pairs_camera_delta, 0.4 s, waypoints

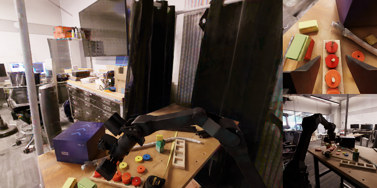R -135 287 550, -56 75 36, 27 -25 93, 53. Camera 480, -1 -97 -25

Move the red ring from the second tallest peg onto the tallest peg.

position x=+2 y=+31 z=+9 rotation rx=+0.1 ry=+0.0 rz=+0.1 grip=-1
